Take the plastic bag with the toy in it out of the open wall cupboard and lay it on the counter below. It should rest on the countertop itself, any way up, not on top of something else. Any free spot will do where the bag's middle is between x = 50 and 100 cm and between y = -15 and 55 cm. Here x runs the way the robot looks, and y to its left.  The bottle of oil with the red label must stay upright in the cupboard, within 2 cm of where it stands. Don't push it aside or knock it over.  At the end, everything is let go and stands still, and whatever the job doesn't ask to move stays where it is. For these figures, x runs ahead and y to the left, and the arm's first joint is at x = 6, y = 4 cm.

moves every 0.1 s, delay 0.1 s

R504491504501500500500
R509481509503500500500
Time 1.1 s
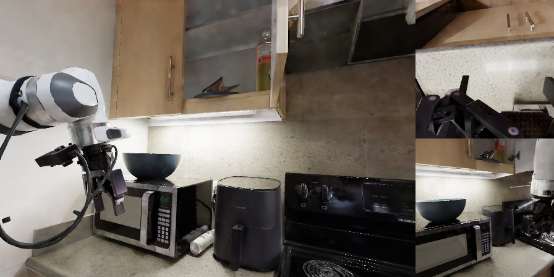C496 R440541375523597511419513558088e412443254

R516466516505501500500
R523453521507501500500
R531441524509502499500
R536434525511502498500
R538430525512502497500
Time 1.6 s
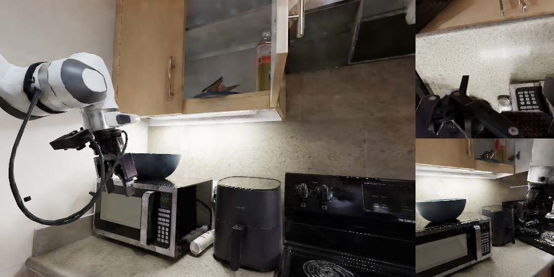C496 R445527385522595521421505561088e413443254

R538429525513502497500
R538429525515503497500
R538430526516503497500
R538430528517503497500
R538431529518503497500
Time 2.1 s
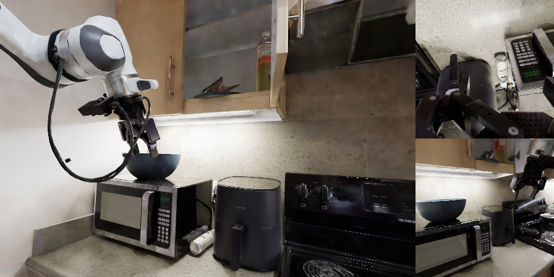C496 R457501395524589539424492564088e412443254

R538431530519503497500
R537432531519503497500
R537434533519503498500
R537434535519503498500
R537435538520503499500
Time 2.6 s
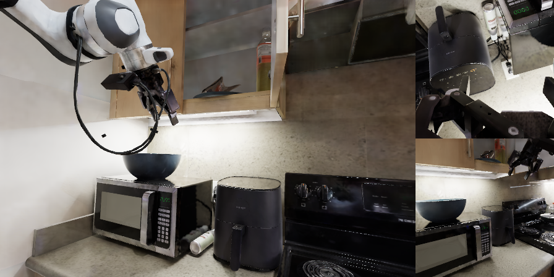C496 R467478405528577557426479564088e413443255

R537436540520503500500
R536438543519503500500
R536439545518504500500
R536440548518504501500
R536440551518504501500
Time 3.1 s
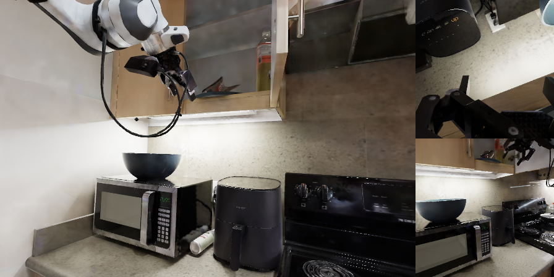C496 R480452420532558575428463559088e418439265

R537442553517504501500
R537443555516503501500
R537445557514503501500
R536447559513503502500
R534452556510502502500
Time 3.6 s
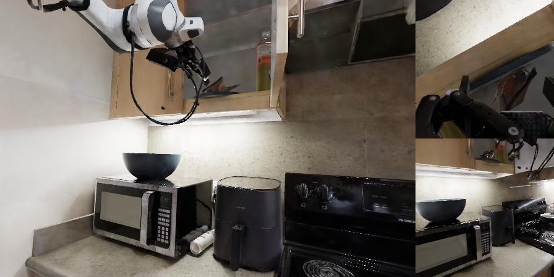C496 R491432437535543583430452554088e426436280

R531457554508502501500
R526465546505501500500
R522471539
R516482526
R512489516
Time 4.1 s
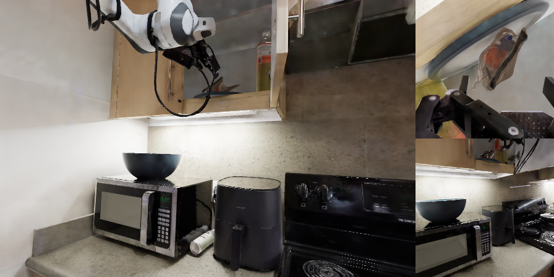C496 R498420452535536586431448550088e434436294

R508495508
R505498503
R504500500
R504501499
R504501500
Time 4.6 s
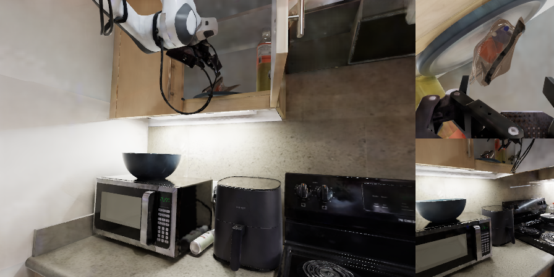C496 R499418454535537586431448550088e436436298

R503501500
R502501501
hold
hold
hold
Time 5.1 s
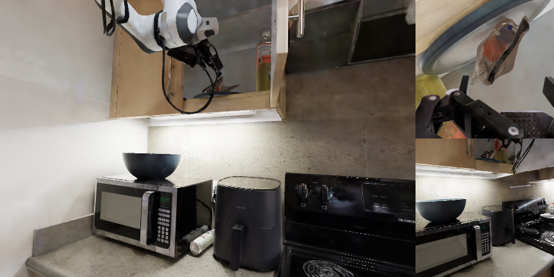C496 R500418454536537586431448551088e436437299

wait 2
R504504505
R508507511
R513512520
R518514527500500501500
R518513532
R518511534
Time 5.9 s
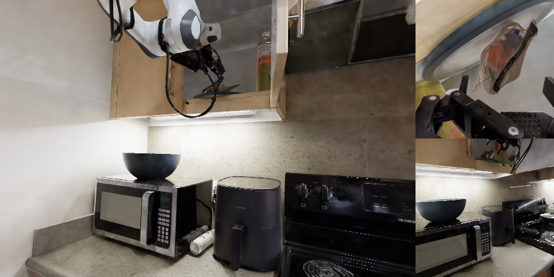C496 R504423459535539585432448552088e439438303

R515508532
R512506530
R508503526
R506502523
R503500518
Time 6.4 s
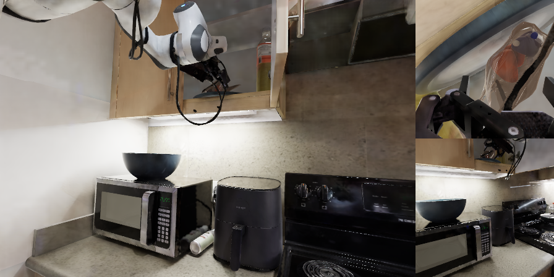C496 R509427468536540585433448553088e444441312

R502500515
R499499511
R498498508
R496498506
R495498505
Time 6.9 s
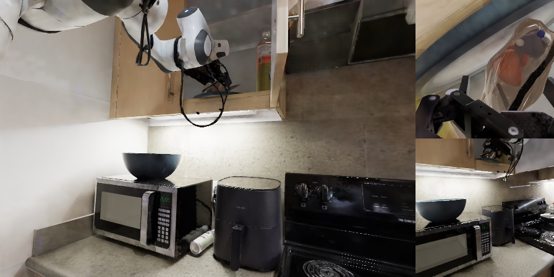C496 R511427471536539585433448552088e446443315

R495499504
R495499504
R496499503501500499460
R497499503501500499460
R500499501501500499460
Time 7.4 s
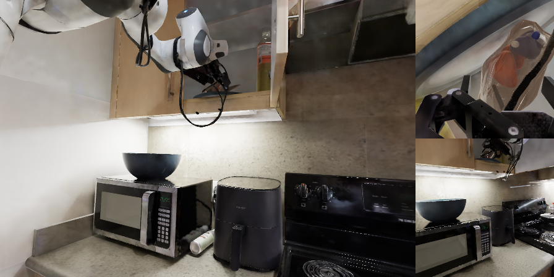C496 R509427472535539585432448552076e446443315

R502499500501500499460
R503499499501500500460
R502500499501500500460
R500500499500500500460
R499501500500500500460
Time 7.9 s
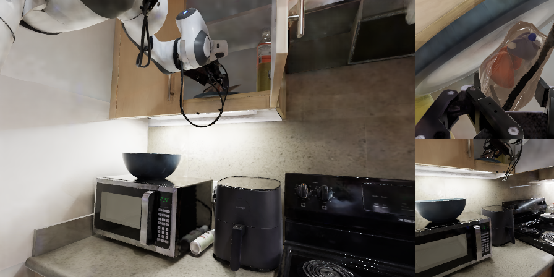C496 R510427472536538585432448552063e446443316

R499501500500500500460
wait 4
R499492497
R498483495
R495471489
R492463483
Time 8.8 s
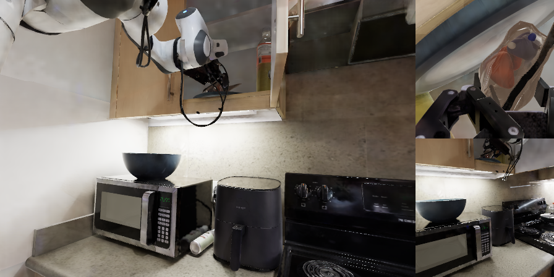C496 R510424472536536586432448551063e446443315

R493472484
R494483487
R496494492497500502490
R497500496497500502490
R498502497497500502490
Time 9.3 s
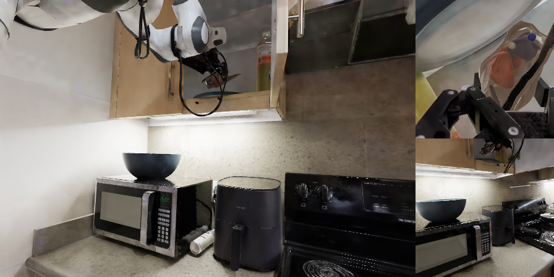C496 R508416469537535586432448551063e445442314

R498501497497499502490
R498500497
R498499498
R498499499
hold
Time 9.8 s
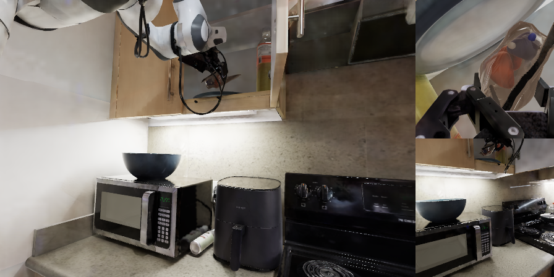C496 R508417468536538585433447552063e445442314

hold
hold
hold
R495500490
R491499479
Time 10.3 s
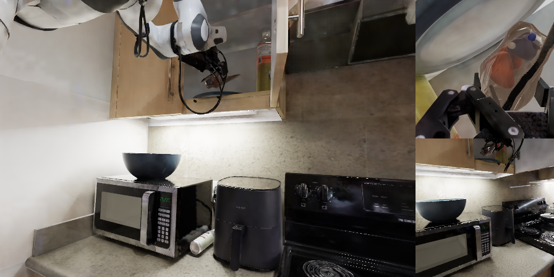C496 R508417468535538585432448552063e445442313

R484499462
R479500446
R474501431
R471503421
R470508414497502500490
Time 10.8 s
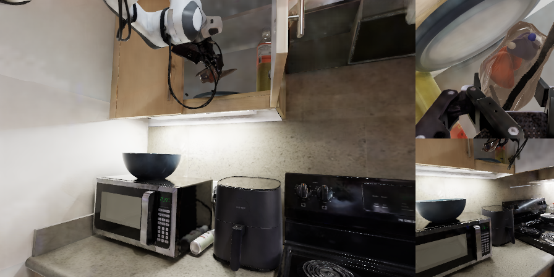C496 R500413454533539586432447550063e437438300

R470513411496503501490
R472524412493503502490
R473534414492502503490
R477550424491502503490
R480561433491501504490
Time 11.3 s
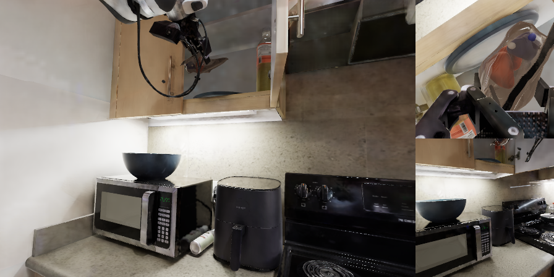C496 R489418426533546582433450555063e423436276

R485574448490501504490
R489580460490500504490
R494584474490500504490
R497584483490500505490
R500583489490500505490
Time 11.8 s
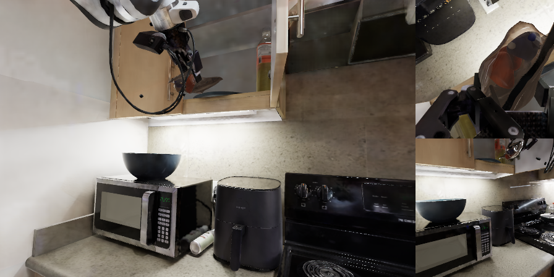C496 R484446413531560574436456563063e416439263

R501580493490500505490
R502578495491500504490
R502576497491500504490
R502576500492500503490
R503575502492500503490
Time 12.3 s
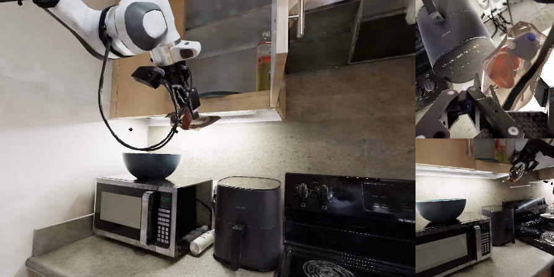C496 R483477410525574562439463570063e416439263

R503576503493500503490
R503576504493500503490
R502576505494500502490
R502576505494500502490
R502576506495500501490
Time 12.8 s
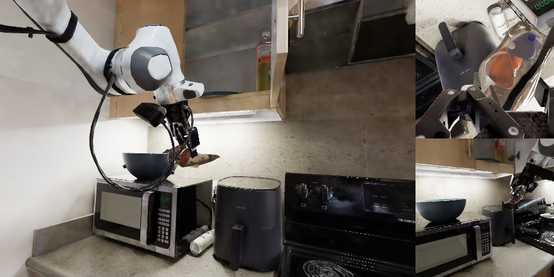C496 R483507409521583552440469574063e420437270

R502576506495500501490
R502576506497500501490
R503576506498500500490
R503576506
R502576507
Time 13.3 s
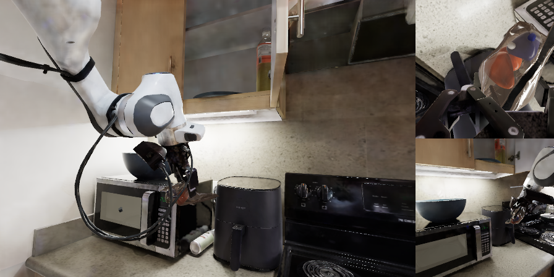C496 R483537408518587545441473576063e427436283

R501573507
R501570508
R501565508
R501560508
R501555508
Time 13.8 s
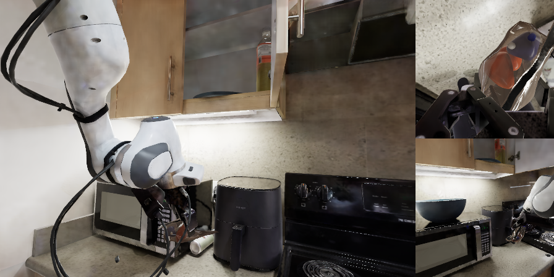C496 R483561408518588545442473577063e436437299

R501551509
R501545509
R502541509
R503534509503500498490
R504530510503500498490
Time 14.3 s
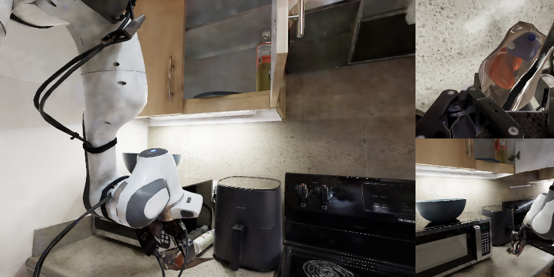C496 R482581407518588544441473577063e445443315

R504524510503500498490
R504520510503500498490
R504514510503500498490
R503509510503500498490
R503504509503500499490
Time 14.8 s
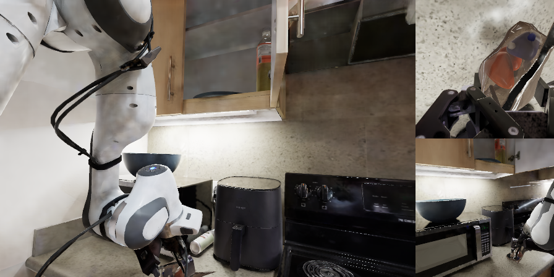C496 R483588408518587545441473576063e449447323

R502503507
R502503506
R502502505
R502502505
R501502504
R501502504
R501502503
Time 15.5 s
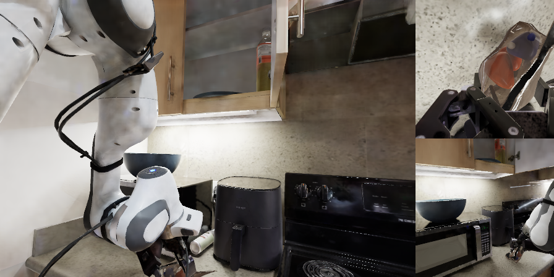C496 R483589409519587546441472576063e450448324

R500501502
hold
hold
hold
hold
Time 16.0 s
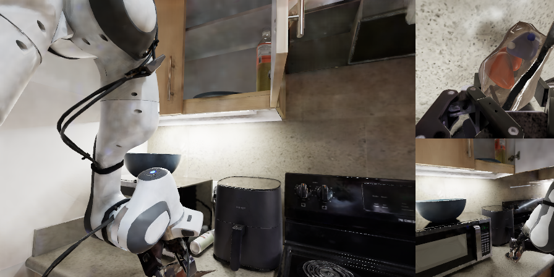C496 R484589410519586547441472576063e451449325

hold
R499501499500500500526
R499501499500500500526
R499501499500500500526
R499499500500500500520
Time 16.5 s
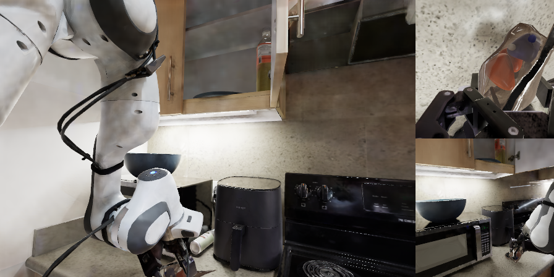C496 R483590409519587546441472576073e451449325

R500496502500500499511
R501494502
R501494502
R501495501
R501495500
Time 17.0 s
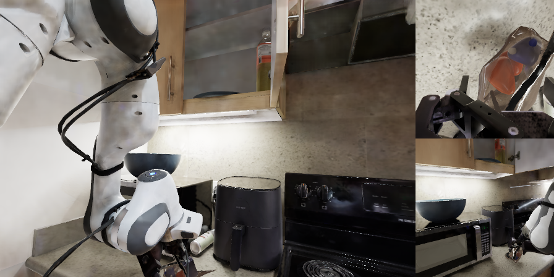C496 R483590410519587546441472576088e450449326

R501496499
R501497498
R500498498
R499500497
R497493493
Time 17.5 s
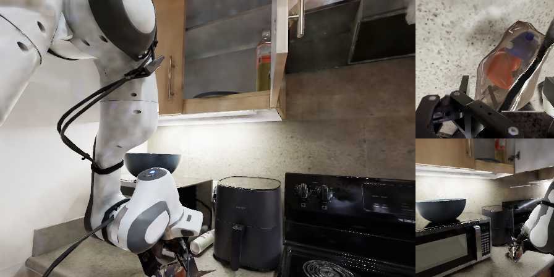C496 R484589410519586547442472576088e449448325

R496485488
R493473482
R491463476
R489456472
R487452469
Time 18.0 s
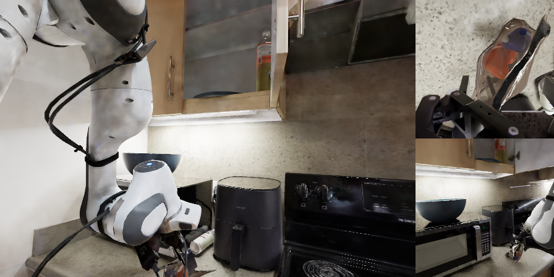C496 R482583407520586547441472576088e446445319

R487455470
R488460471
R492473478
R496485484
R496495491
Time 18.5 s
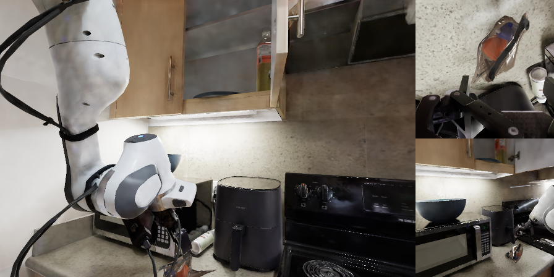C496 R479568399520586547441472576088e438437300

R497500495
R498502498
R499502499
hold
hold
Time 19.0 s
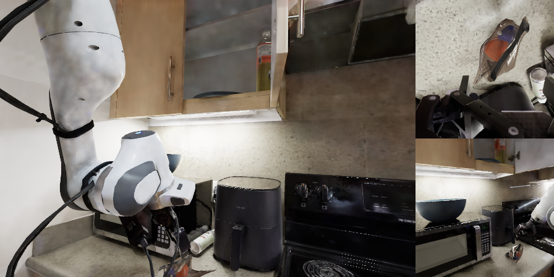C496 R479568398519586546441472576088e437436298

hold
hold
hold
hold
hold
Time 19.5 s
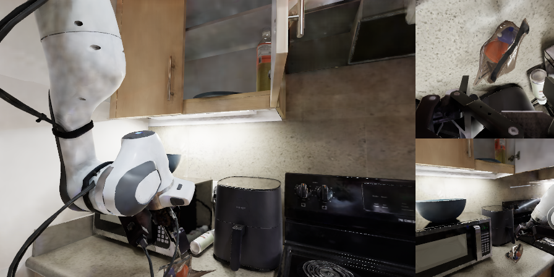C496 R478568398519587546441472576088e437436298

hold
hold
hold
hold
hold
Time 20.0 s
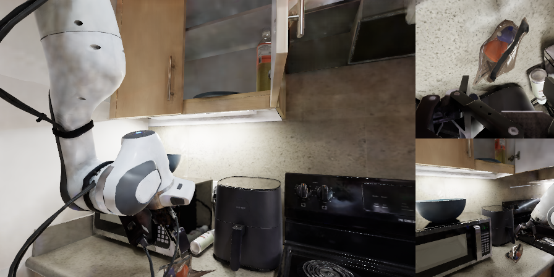C496 R478568398519587546441472576088e437436297

hold
hold
hold
hold
hold
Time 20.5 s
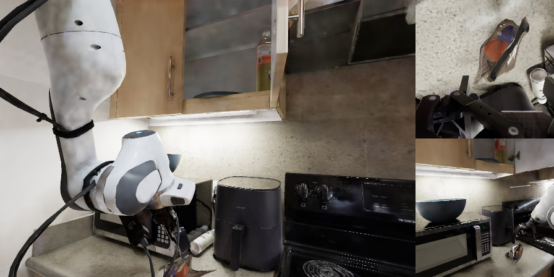C496 R479567398519587546441472576088e437436297

done
